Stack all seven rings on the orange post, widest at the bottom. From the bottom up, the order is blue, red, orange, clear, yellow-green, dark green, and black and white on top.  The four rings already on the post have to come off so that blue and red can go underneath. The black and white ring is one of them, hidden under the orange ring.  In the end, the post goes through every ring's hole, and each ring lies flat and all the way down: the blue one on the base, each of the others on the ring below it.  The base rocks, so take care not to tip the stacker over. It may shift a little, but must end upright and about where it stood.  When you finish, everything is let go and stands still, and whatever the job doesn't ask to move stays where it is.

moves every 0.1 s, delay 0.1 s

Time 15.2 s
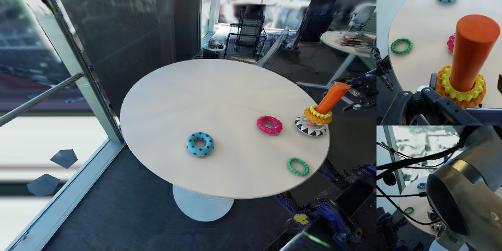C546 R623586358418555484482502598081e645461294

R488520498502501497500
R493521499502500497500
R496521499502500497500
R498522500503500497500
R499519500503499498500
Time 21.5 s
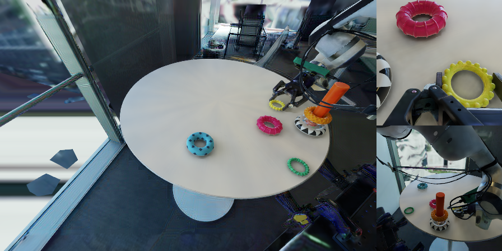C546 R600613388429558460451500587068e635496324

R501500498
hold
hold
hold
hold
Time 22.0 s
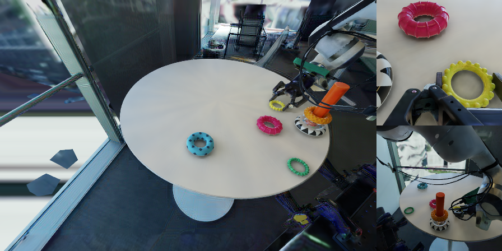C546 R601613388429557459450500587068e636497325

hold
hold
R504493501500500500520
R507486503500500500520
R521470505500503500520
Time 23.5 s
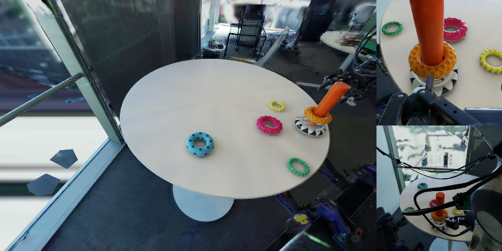C546 R632590369420556479476502597088e648471306

R478507460503508498500
R483503477503507498500
R489501489503506498500
R495499496503505498500
R498499499503505499500
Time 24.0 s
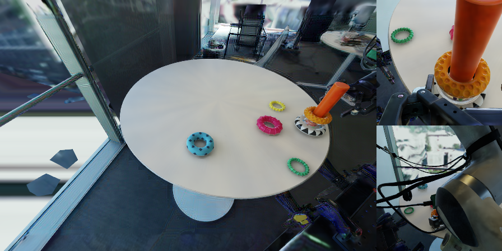C546 R627592359419556481479503598088e646465299

R498500500503505499500
R498500500503505499500
R499500499502504499500
R499499499
hold
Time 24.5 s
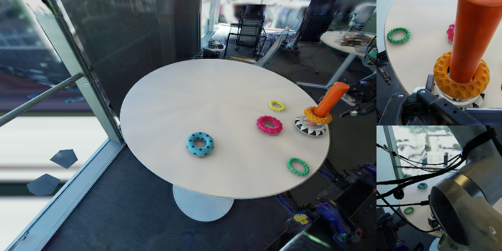C546 R627592359419557486483501599088e646464298

hold
hold
hold
hold
hold
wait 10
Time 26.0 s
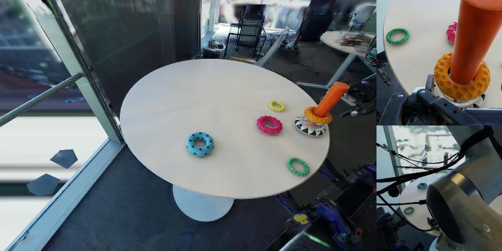C546 R627592358419557486484501599088e646463297

hold
hold
hold
hold
hold
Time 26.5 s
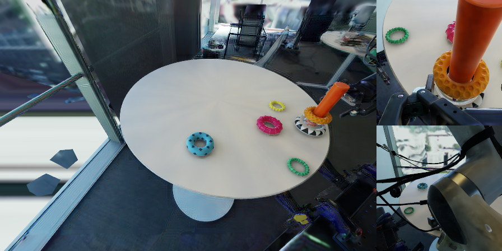C546 R627592359419557486483500599088e646464298

hold
R496505499
R493511498
R491516498
R490519498
R491518498
R492515499
R495510500
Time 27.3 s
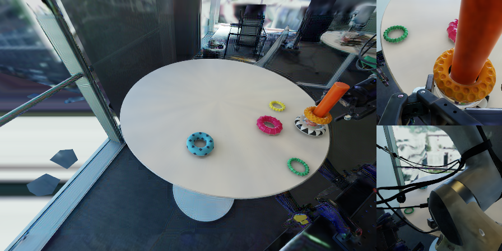C546 R624597358419556485483501599088e645465300

R497506500
R499503501
R499501501
R499501501
hold
hold
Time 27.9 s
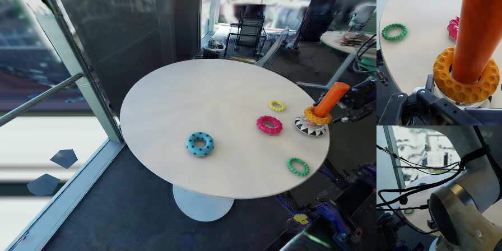C546 R624599358419557486483501599088e645466301

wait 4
R500499498
R500499498
hold
hold
R500498500
R500498500
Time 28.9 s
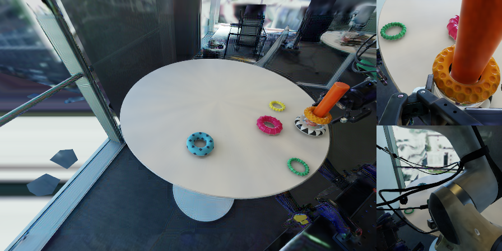C546 R623599358419557486483501599088e645466301

R500498500
hold
hold
hold
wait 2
R500500500500499500470
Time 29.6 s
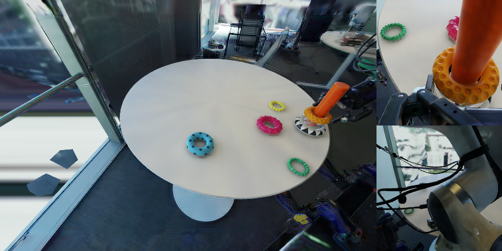C546 R623599358419557486483500599088e645466301

R500500500500499500470
R500500500500499500473
R500501500500499500481
R500501500500499500484
R500501500500499500484
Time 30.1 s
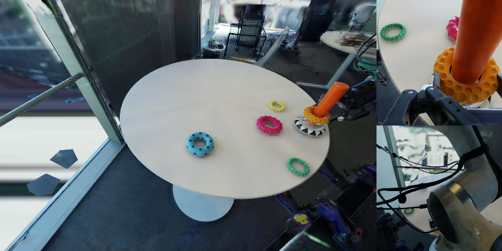C546 R623598358419557486483500599073e645465299

R500501500500499500484
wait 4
R501493499
R501485499
R502468498
R502452497
R501439496
R501431494
R500429492498502501490
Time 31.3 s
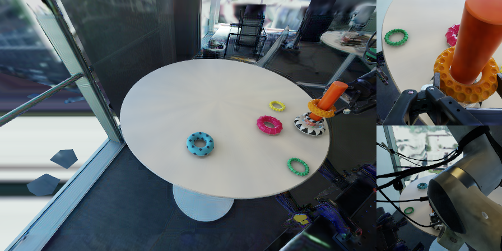C546 R624586360420558485481498598073e646461292

R500430491497502501490
R499434490497502501490
R498437490497502501490
R498448493497502501490
R499457497497501501490
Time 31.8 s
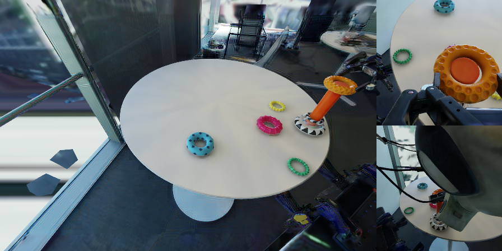C546 R625564360420559487482498598073e647454279

R503466514497501501490
R507472532496501501490
R512484549496500501490
R516497561495500501490
R517521562495500502490
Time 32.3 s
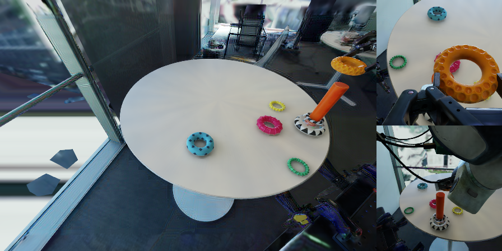C546 R627554370421560489483496598073e647455281

R517541560495500503490
R514564549495499503490
R511578539496499503490
R506586526497498503490
R503588518499499503490
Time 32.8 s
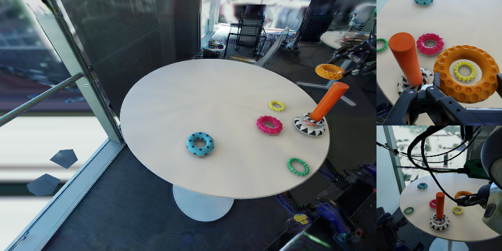C546 R633576385420559486483501599073e647468302

R500584513
R497578510
R495563510
R494551510
R496535510
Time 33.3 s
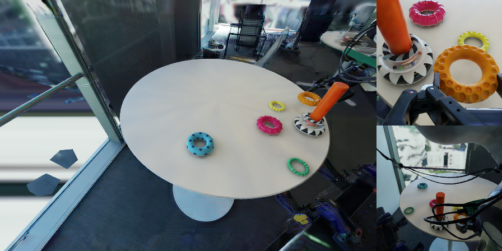C546 R632604386420558485482501598073e648482316

R498524510
R500516509
R501513509
R501509508
R500507508
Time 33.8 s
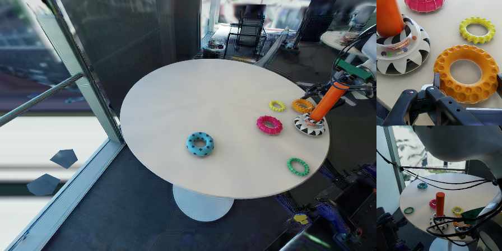C546 R631611386420558484482501598073e648487320

R499504507
R499503507
R499502507
R500502507
R500502505
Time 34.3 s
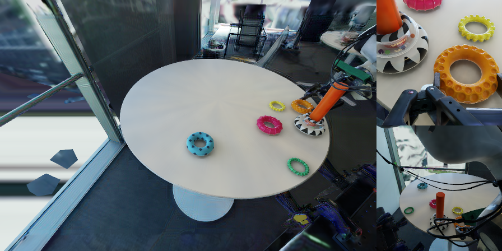C546 R631612387420558485482500598073e648488320

R500502503
R500502502
hold
hold
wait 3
R506496501499500500515
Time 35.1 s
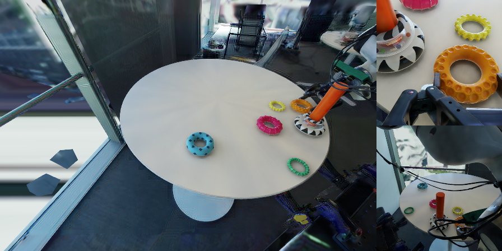C546 R631612388419557486483500599073e649489320

R513491502499500500515
R521480499499500500515
R527469494499499500508
R527457472
R525447453498498501500
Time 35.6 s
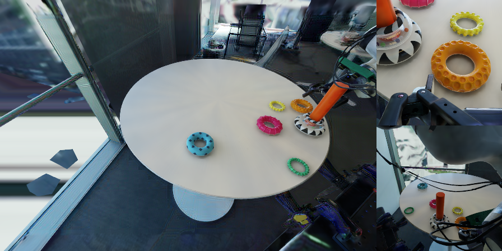C546 R638608390419558488484498599088e651486318

R513448437497498501500
R502452426
R484462426
R470471429
R460481440
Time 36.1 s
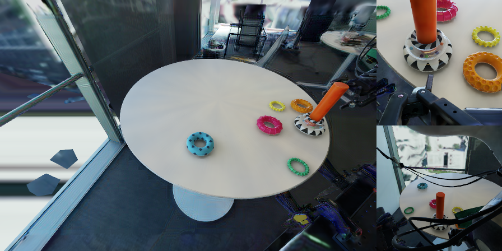C546 R640595371418556487484500599088e650473308

R455488449
R456493459
R458494467
R464496475
R469497480
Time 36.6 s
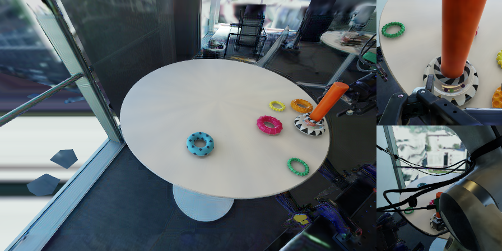C546 R625595361419557485482501598088e646467302

R477503484
R484508486
R489511488
R492512489
R493513490
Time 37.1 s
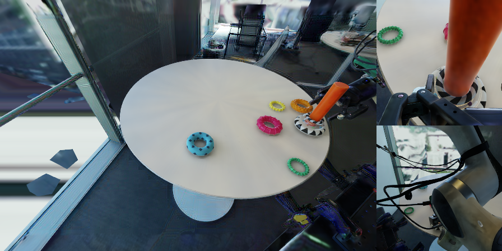C546 R621598360419557486483500598088e644466301

R493512490
R494508491
R495504491
R497501492
R497499493
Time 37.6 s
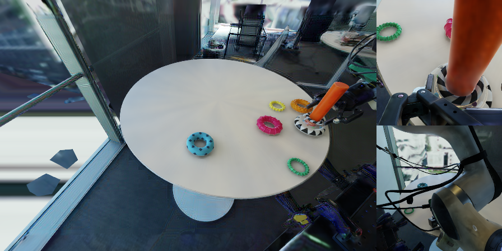C546 R620602359419557486483501599088e644468303

R497499493
R497499493
R497499493
R498498494
R499497496
R500496498
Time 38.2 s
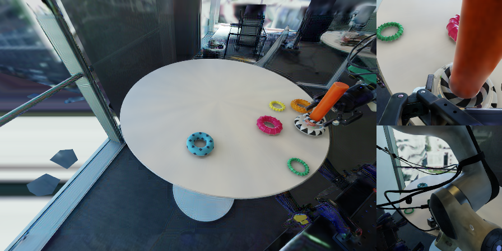C546 R619603357419557485482501598088e643467302

R501495499
R501496500
R501498500
hold
hold
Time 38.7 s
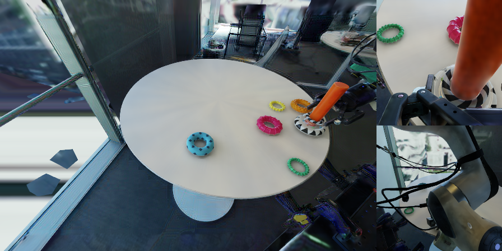C546 R619601357419557486483500599088e644466301

hold
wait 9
R500501500500500500463
R500501500500500500463
R500501500500500500466
R500501500500500500475
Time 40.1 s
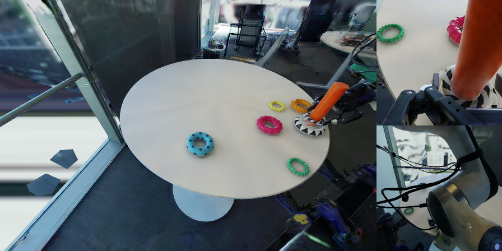C546 R619601357419557486483500599063e643466301

R500501501500500500485
R500501501500500500490
R500501501500500500490
R500501501500500500490
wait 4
R500492500
R500482499
R500465497
R500448495
R500435493
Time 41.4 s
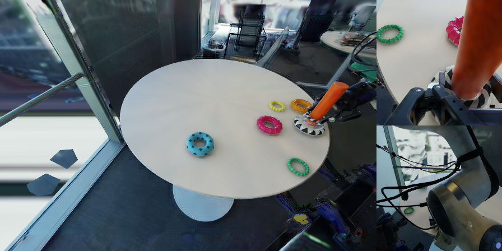C546 R619598359420558487483500599061e644464298

R499427489
R499424487
R498425485
R498427484
R498430484
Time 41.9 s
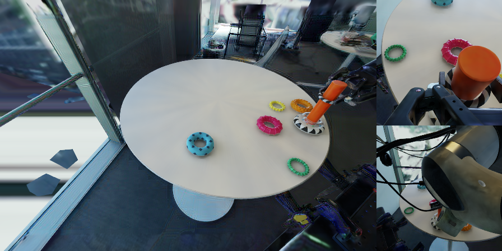C546 R620575360420558487484499599061e645456284

R498440486
R499449487
R500460503
R501468518497500500490
R503477542497501500490
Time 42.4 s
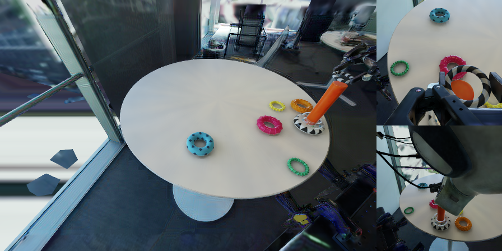C546 R619559363419558489485498599061e646453276

R505485561497502500490
R507505569497504501490
R508524571496504502490
R510548564496506502490
R512563559496507502490
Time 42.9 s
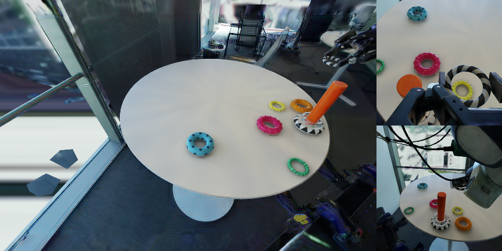C546 R622561385419559495493498600061e645460290

R514571555497509502490
R514574555499510502490
R512572557500511502490
R510569559501511502490
R508561560501510501490
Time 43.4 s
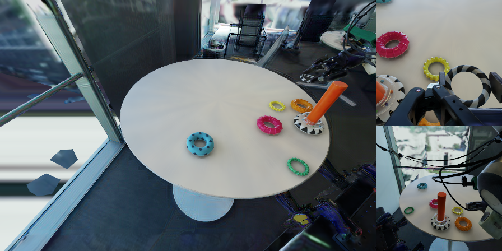C546 R626590404419558506508501600061e645477311

R507555561501509501490
R506542555501507501490
R505533548501505502490
R504522535500503502490
R503515524500502502490
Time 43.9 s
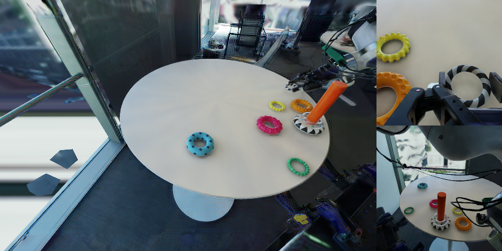C546 R628610420420559513516500599061e646494324

R502509515
R501506511
R501501508
R501497507
R502497506
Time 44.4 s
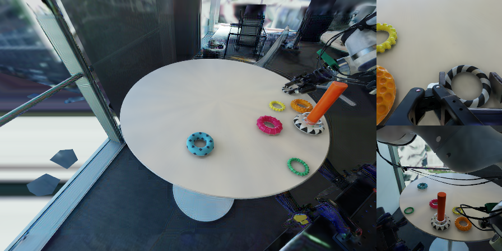C546 R628613422420559513516500599061e647499326

R502497505
R502497505
R502498504
R501498503
R500498502
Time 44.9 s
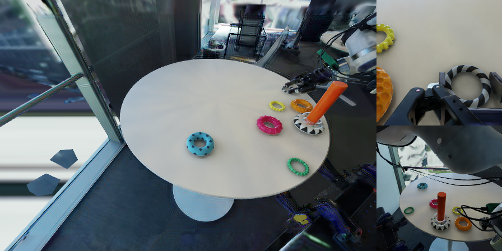C546 R628613424419557514517500598061e648500326

R499498501
R499498500
R499499499
hold
hold
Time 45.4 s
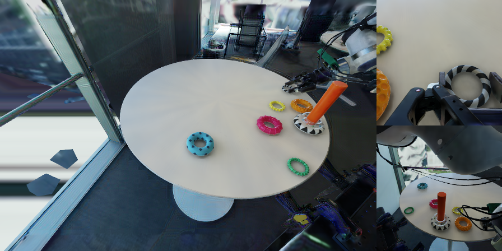C546 R628612424419557514518500598061e648500326

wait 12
R504493497500500500528
R508486496500500500528
R511480489500499500526
R513474482500498500517
R512468460499495501509
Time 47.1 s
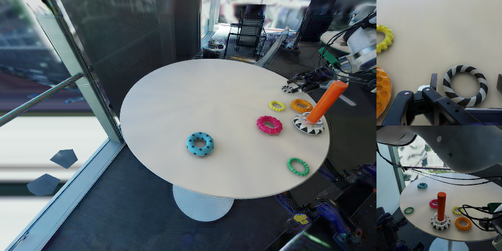C546 R630610423420559514517500599088e649497325

R512463441500491502500
R509462422500487502500
R507462411501485502500
R502466404502484503500
R497470401502484503500
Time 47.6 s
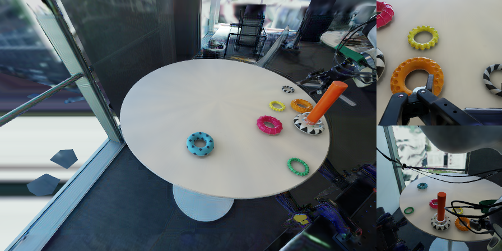C546 R635601400419559500502503600088e649484317

R490479401503485503500
R484486403503487502500
R477494416503490502500
R474501429503492501500
R476504451503495500500
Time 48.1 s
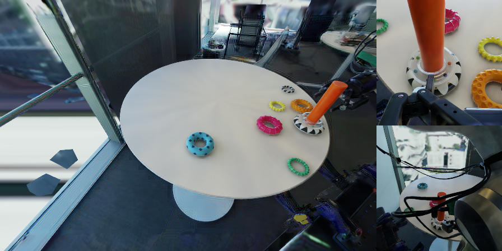C546 R630598368418556486486503599088e648471307

R480505467503497499500
R488502483504498499500
R495499493504500499500
R499497499504500499500
R501497502504501500500
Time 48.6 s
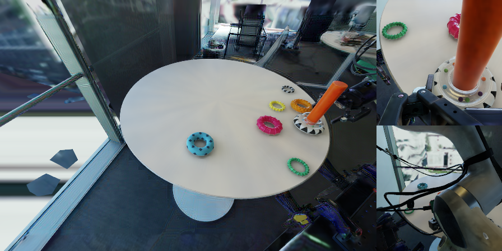C546 R624600359419556483482504598088e646468303

R501497503504501500500
R501498503504501500500
R501497502503501500500
R500497502
R499498502
